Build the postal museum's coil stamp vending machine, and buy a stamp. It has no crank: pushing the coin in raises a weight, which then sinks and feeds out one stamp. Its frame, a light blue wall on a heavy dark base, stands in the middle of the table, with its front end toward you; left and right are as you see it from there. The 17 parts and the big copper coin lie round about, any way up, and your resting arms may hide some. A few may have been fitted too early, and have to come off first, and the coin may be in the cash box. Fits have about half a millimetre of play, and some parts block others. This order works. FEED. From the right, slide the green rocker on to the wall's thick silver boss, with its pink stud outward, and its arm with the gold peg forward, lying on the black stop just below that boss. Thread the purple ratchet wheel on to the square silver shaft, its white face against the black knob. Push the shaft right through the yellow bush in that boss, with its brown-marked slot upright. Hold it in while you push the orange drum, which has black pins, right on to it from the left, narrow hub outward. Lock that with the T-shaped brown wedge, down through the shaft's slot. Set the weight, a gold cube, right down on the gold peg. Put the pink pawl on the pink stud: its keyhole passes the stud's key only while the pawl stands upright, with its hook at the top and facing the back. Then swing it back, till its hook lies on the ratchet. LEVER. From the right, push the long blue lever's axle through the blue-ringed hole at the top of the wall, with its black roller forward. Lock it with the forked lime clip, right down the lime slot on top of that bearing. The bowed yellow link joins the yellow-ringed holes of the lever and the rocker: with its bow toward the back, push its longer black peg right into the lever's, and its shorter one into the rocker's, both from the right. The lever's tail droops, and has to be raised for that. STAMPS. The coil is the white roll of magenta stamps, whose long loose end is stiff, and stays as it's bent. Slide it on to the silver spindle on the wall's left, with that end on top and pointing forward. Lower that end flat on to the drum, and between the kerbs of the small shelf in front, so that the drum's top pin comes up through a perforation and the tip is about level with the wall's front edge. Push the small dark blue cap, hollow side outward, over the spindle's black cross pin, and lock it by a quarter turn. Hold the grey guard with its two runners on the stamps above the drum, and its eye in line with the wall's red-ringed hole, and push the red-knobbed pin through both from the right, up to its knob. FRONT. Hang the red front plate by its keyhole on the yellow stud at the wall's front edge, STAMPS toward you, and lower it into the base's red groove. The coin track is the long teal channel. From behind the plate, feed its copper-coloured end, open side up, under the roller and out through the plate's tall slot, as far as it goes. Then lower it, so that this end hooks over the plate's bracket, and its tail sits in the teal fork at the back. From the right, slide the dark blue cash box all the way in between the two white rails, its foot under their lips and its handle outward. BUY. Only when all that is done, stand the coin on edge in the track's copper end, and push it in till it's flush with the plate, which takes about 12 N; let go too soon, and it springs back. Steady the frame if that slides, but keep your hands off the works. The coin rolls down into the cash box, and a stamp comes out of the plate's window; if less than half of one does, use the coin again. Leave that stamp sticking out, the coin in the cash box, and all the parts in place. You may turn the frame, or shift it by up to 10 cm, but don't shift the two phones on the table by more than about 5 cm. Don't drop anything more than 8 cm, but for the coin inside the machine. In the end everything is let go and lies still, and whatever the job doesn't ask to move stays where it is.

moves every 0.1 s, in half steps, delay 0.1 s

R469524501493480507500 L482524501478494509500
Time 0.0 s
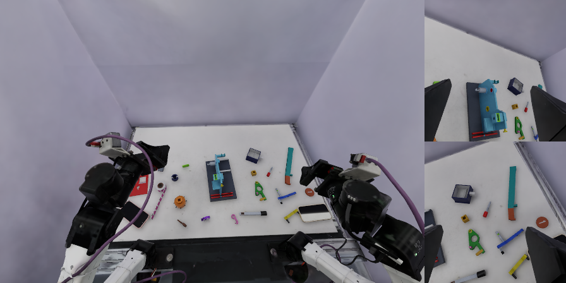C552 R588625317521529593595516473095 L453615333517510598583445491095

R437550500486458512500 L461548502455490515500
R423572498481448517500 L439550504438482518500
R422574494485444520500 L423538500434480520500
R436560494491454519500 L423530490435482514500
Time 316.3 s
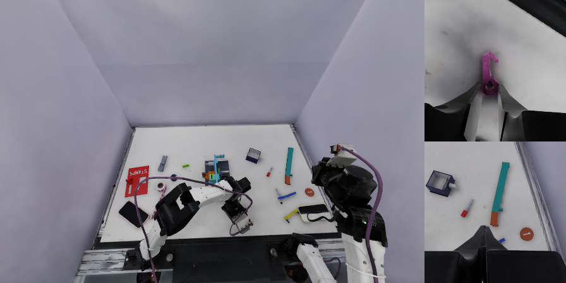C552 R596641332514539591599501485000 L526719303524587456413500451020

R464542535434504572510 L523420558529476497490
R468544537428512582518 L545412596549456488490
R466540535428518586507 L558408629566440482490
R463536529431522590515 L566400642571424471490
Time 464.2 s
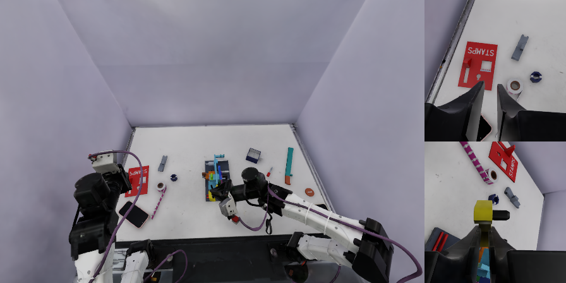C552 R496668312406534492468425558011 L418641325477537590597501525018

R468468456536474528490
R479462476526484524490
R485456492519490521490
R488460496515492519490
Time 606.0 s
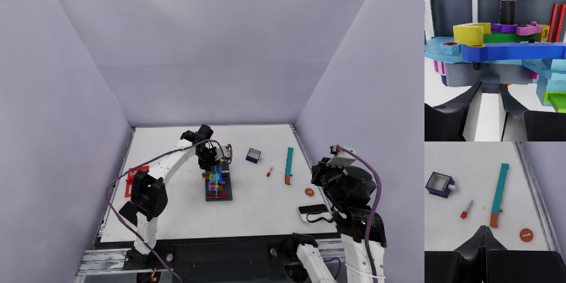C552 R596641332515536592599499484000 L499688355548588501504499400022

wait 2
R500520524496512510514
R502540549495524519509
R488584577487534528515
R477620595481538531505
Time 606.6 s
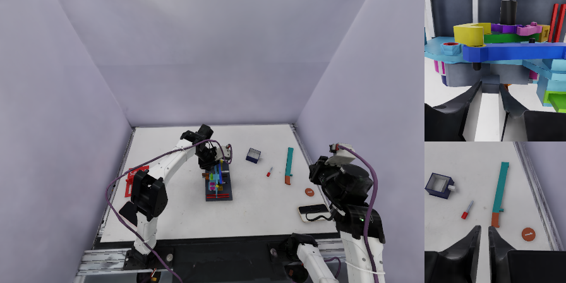C552 R596644334517539591598502480011 L499688355548588501504499400022

R463642591479544527513
R456642582484548522508
R447638564494552513513
R443632550503552509508
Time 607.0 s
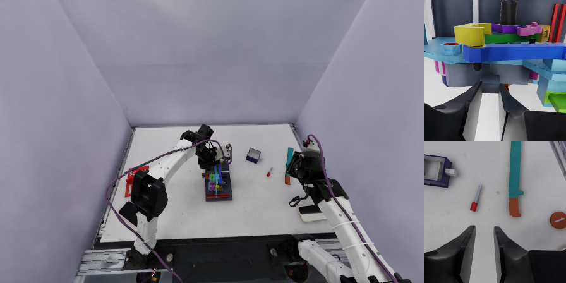C552 R588669347523559578594507467024 L499688355548588501504499400022

R442632533510550500514
R442634521515548494509
R448624508518538489506
R455612503519528485500
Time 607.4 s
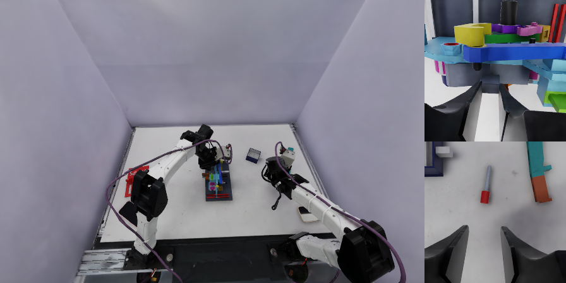C552 R576694351535563569588503453039 L499688355548588501504499400022

R492582509516522486500
R523562518514520488500
R531528519513518492500
R528508515513514494500
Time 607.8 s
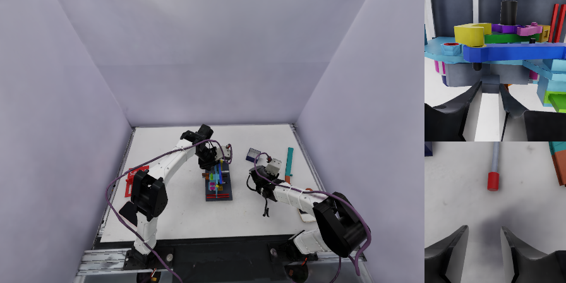C552 R572710351542561568586498449039 L499688355548588501504499400022

R519496507509510493500
R516496501507508493500
R519500495503508492500
R519500493503508492500
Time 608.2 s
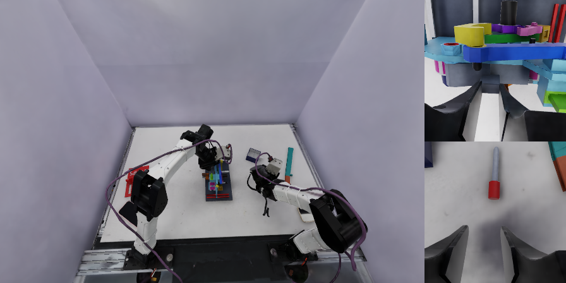C552 R572710353543558569585501447039 L499688355548588501504499400022

R517502493501506492500
R513502494501506494500
R507500497
hold
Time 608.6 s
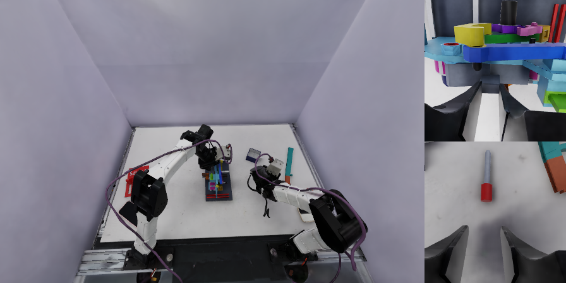C552 R574710352546556569583499445039 L499688355548588501504499400022

hold
R498504498
R498504498
R498502498
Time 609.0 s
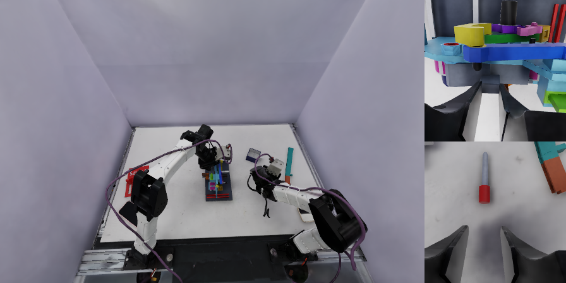C552 R575710352548555568583499444039 L499688355548588501504499400022

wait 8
R502508512502498500500
R503516529504498503500
R510522538
R511522544506496501500
R504510537506494501500
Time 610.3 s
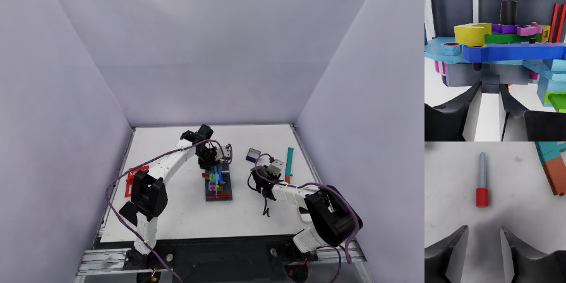C552 R577713354549556567582498442039 L499688355548588501504499400022

R501506535508494501500
R501504533506494503500
R503506531506494503500
R502504525504494503500
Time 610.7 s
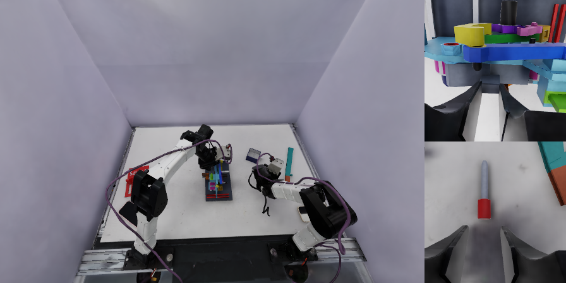C552 R578715357549555568582499442039 L499688355548588501504499400022

R500502522502494500500
R501504520
R505508519
R507508521500496500500
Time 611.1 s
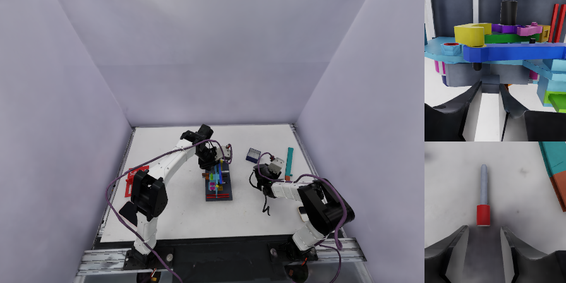C552 R579717359548555568582498443039 L499688355548588501504499400022

R503502521
R499498518
R496498514
R496498514
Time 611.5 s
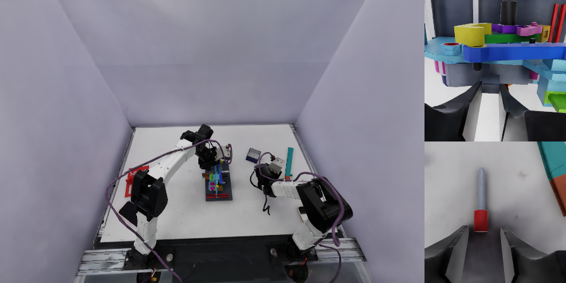C552 R580718360549555568582498442039 L499688355548588501504499400022

R496498514
R496498512
R496498510
R495498507
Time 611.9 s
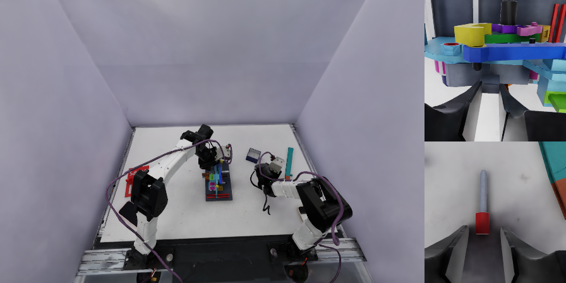C552 R581718361548555569582498443039 L499688355548588501504499400022

R495498505
R497498504
hold
hold
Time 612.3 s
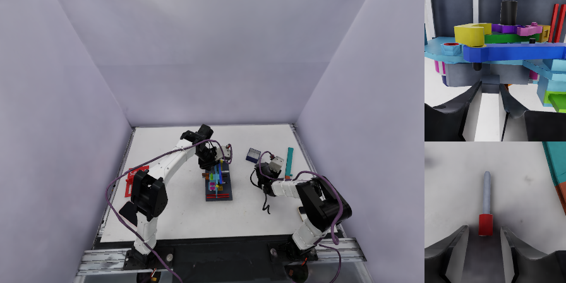C552 R580718361547555569583499444039 L499688355548588501504499400022

R500498500502500500468
R500498500502500500468
R500498500502502500478
R502498498500502498494
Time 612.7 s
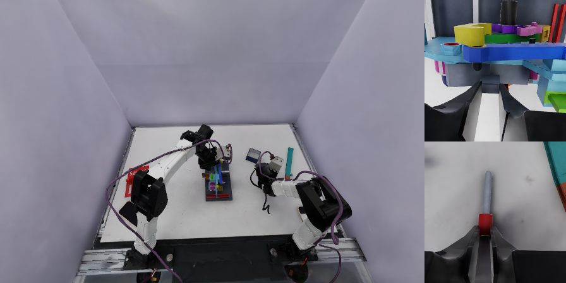C552 R580718361547555569583499445014 L499688355548588501504499400022

R502498498500502498494
R502498498500502498494
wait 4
R504486488494500497490
R507472479486500496490
R499444471479484503490
R487418468478470509490
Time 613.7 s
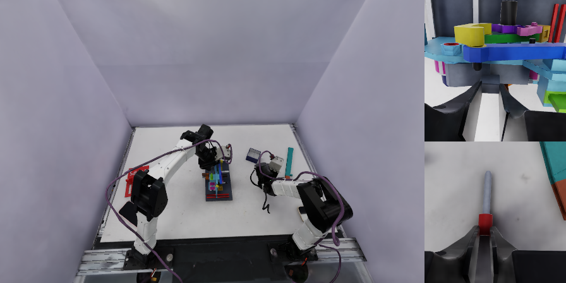C552 R581717360548557567583495445014 L499688355548588501504499400022

R485396445481450519490
R491394420480438523490
R492412387482426523490
R484438362483418520490
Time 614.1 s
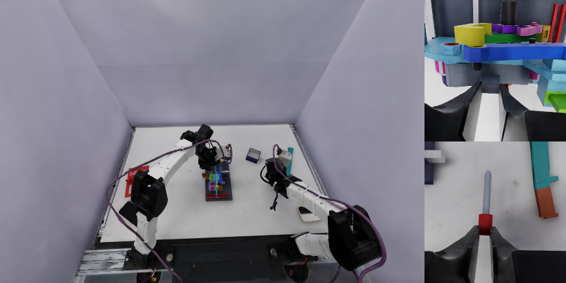C552 R581697355531561573591502459014 L499688355548588501504499400022

R467470355488410512490
R453482363495404505490
R438488391507400495490
R429490414514394488490
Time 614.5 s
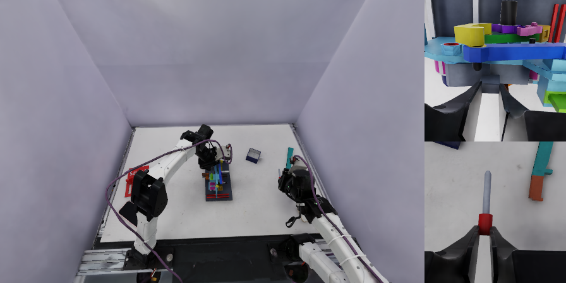C552 R581684336501559581599508492014 L499688355548588501504499400022

R421486449522394477490
R421482475527394470490
R416474507534396465490
R416466529541396462490
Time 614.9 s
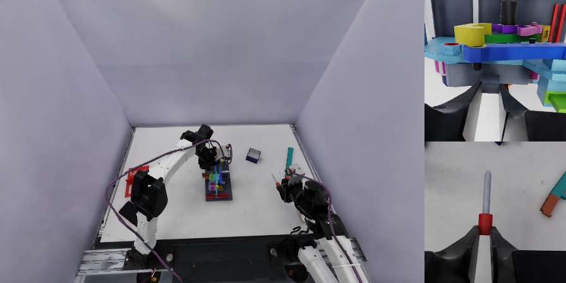C552 R573680329472551581594495535014 L499688355548588501504499400022

R413456563549400459490
R409442589557400461490
R396438615567400462490
R384444629570398465490
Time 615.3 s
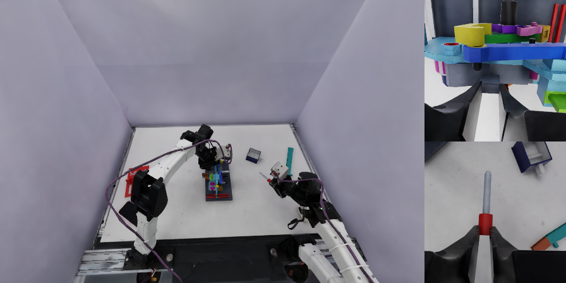C552 R565680336451552570569474568014 L499688355548588501504499400022

R369466633574400467490
R362480630575402472490
R361496611574410479490
R361502599569416487490
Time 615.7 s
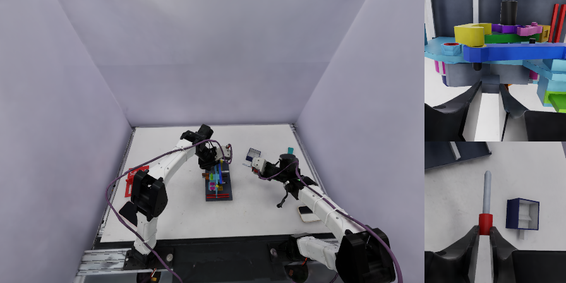C552 R549686355433552553528451583014 L499688355548588501504499400022

R375508573556432495490
R388508553545446499490
R401488525534460505490
R408474507525470508490
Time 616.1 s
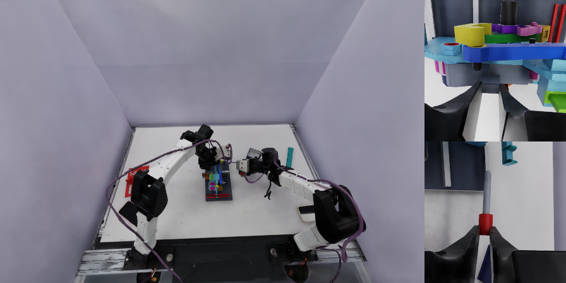C552 R534695366425551542501437577014 L499688355548588501504499400022

R429462501520478511490
R453462501517484511490
R475472504511488510490
R481476503509490508490
